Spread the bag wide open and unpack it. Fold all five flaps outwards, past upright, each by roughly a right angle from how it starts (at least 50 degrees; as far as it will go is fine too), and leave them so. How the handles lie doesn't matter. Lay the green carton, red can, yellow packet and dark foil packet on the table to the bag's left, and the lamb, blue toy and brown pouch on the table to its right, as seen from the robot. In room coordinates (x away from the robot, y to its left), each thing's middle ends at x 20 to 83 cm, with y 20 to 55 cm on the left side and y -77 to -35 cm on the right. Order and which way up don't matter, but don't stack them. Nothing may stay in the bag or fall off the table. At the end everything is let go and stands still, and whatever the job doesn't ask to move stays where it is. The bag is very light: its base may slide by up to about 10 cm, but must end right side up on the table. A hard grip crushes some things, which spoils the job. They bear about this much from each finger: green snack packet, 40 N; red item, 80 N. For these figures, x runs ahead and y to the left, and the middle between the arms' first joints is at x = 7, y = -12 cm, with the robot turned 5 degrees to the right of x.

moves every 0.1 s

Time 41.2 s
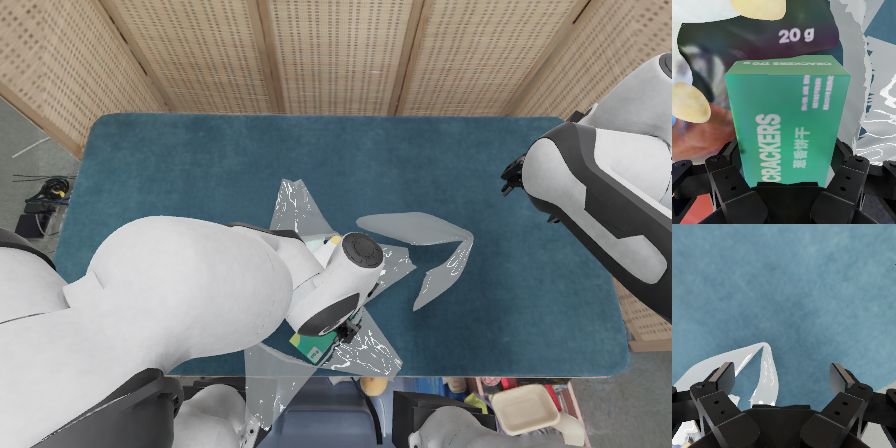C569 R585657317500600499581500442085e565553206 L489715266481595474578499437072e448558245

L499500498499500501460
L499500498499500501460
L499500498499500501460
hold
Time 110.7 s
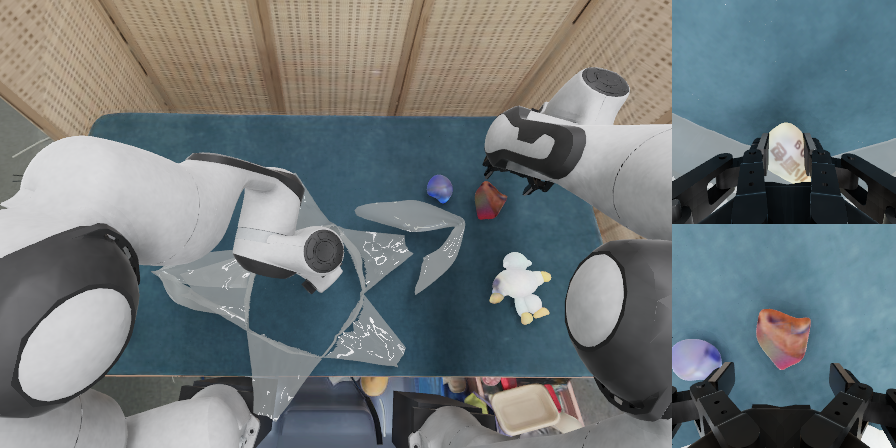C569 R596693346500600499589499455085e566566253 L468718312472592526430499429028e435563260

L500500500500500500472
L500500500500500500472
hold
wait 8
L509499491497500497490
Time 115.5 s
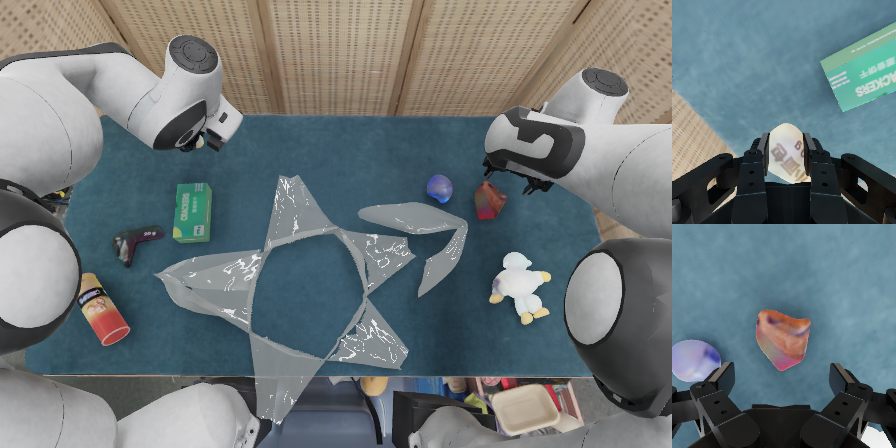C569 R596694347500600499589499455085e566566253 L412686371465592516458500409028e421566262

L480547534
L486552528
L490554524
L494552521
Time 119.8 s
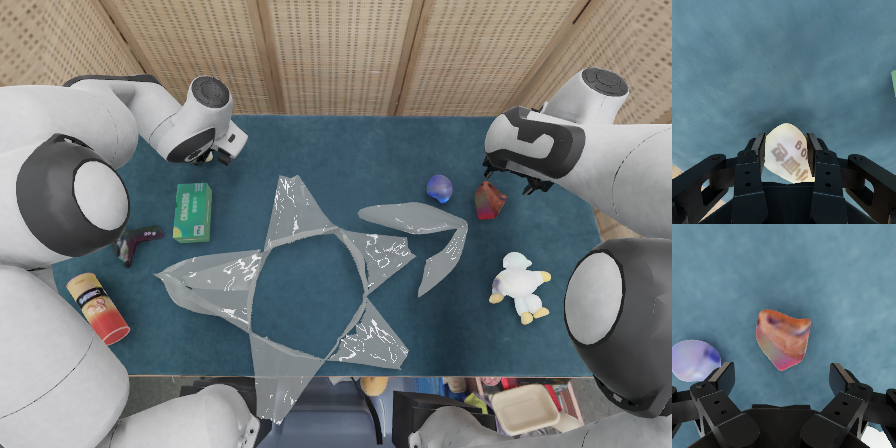C569 R596694347500600499589499455085e566566253 L407718380465592515459499409040e415586282

L500498498499499500519
L500499498499499500510
L500499498
L501476498
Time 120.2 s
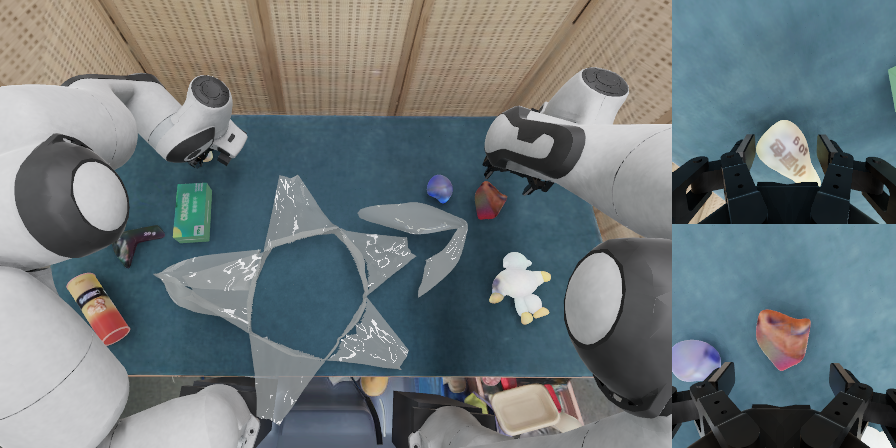C569 R596694347500600499589499455085e566566253 L407717380464592515459499409055e416584281

L501451499
L502431499
L501420498
L499440496
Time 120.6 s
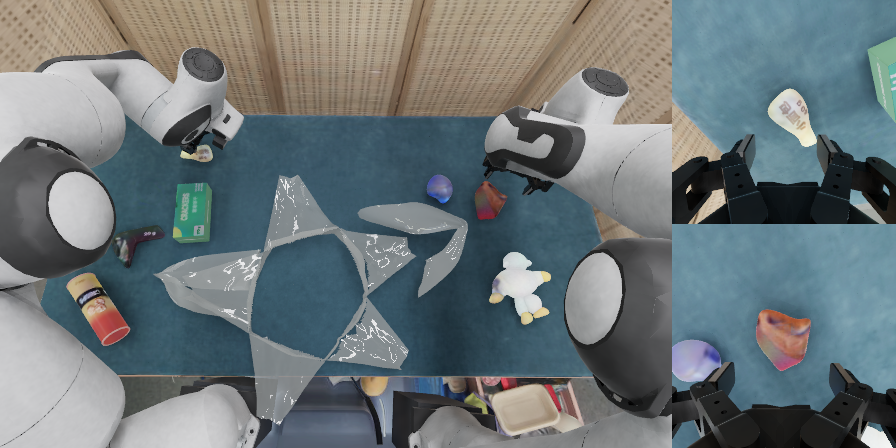C569 R596694347500600499589499455085e566566253 L407699381463592515461500408055e418577275

L498466493499503499500
L499491493498503498500
L500505494497502497500
L501509496498502497500
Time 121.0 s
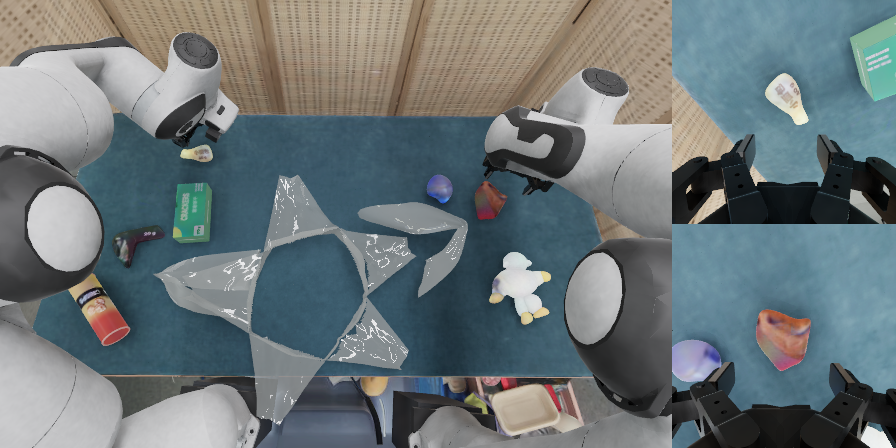C569 R596694347500600499589499455085e566566253 L407693379462591515461499408055e419573270

L501506500498502497500
L501504502499502498500
L501503504
L501502505
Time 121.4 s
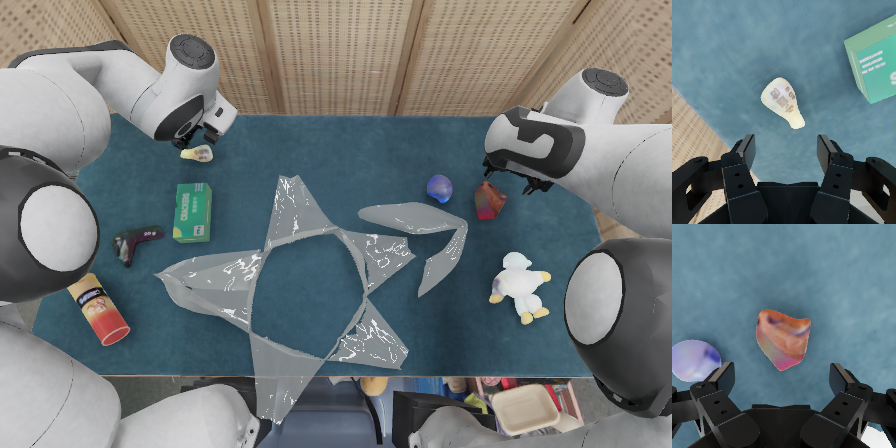C569 R596694347500600499589499455085e566566253 L407693378464592514459498409055e418573270

L501502505
L501501505
L501500505
L500500505
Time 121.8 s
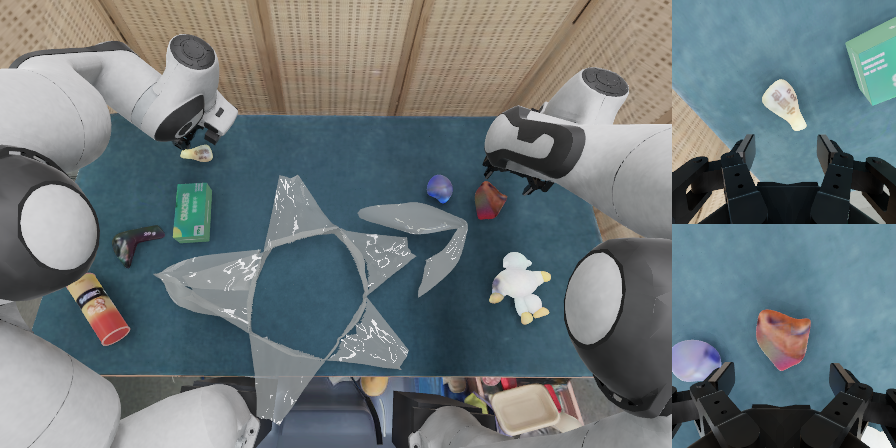C569 R596694347500600499589499455085e566566253 L407694379464592514459498409055e418573271

L500500504
L500500502
hold
hold
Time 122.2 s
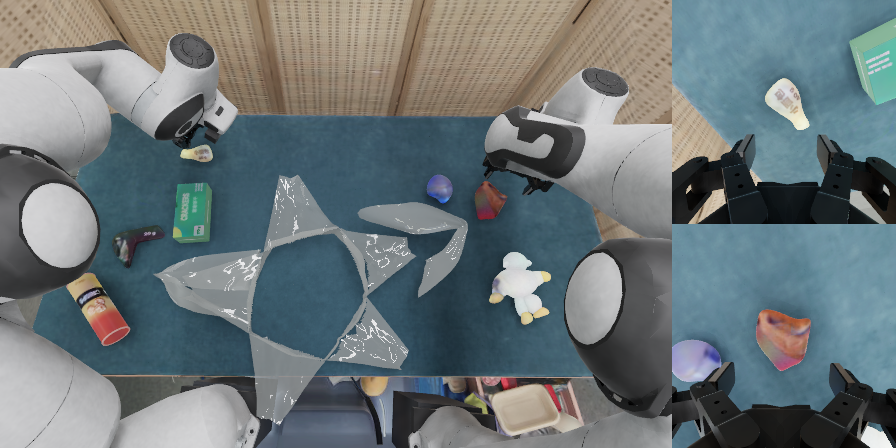C569 R596694347500600499589499455085e566566253 L407694380465592515459499409055e418573271

hold
hold
hold
hold
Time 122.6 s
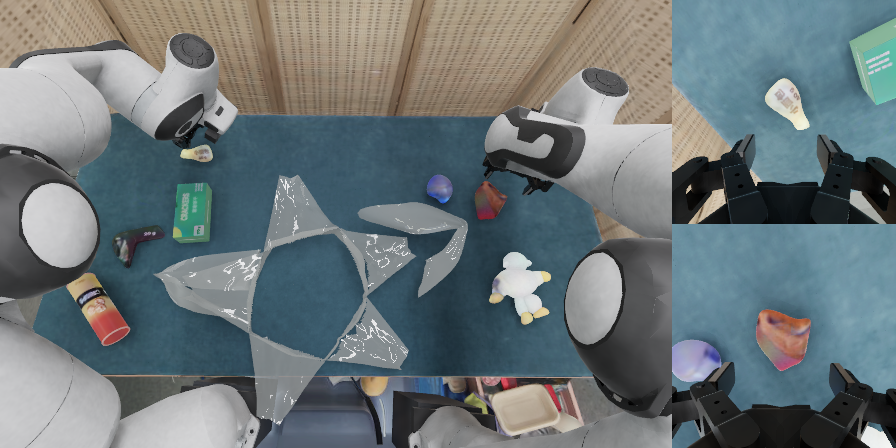C569 R596694347500600499589499455085e566566253 L407694380465592515459499409055e418573271

hold
hold
hold
hold
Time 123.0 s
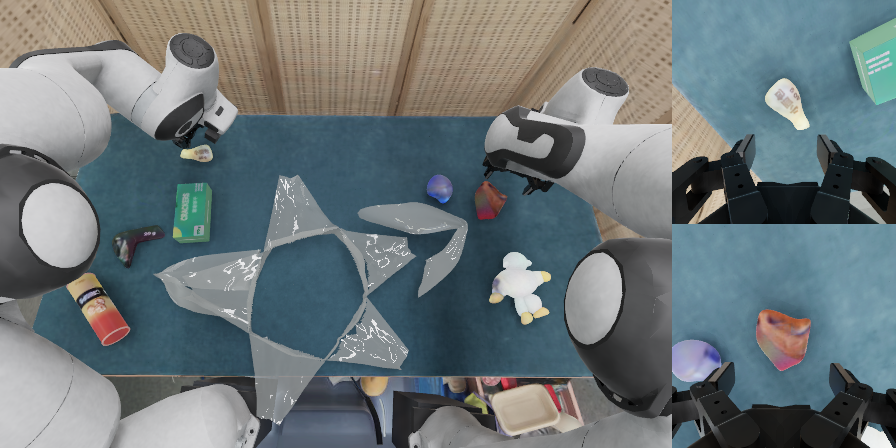C569 R596694347500600499589499455085e566566253 L407694380465592515459499409055e418573271

hold
hold
hold
hold
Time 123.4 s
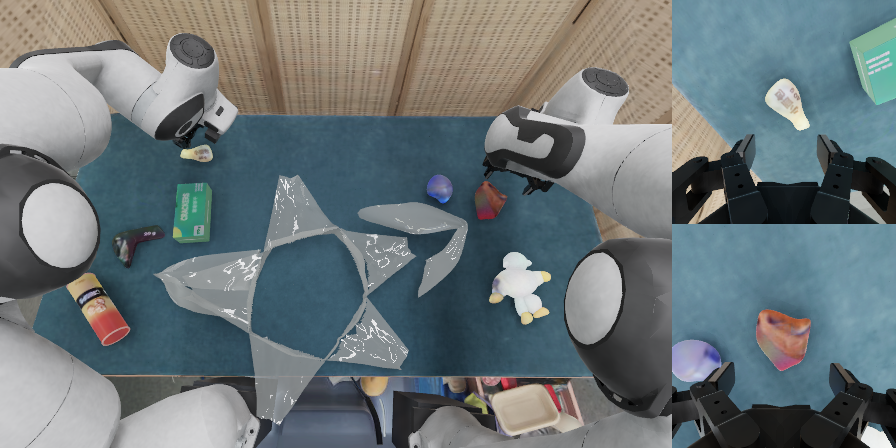C569 R596694347500600499589499455085e566566253 L407694380465592515459499409055e418573271

done
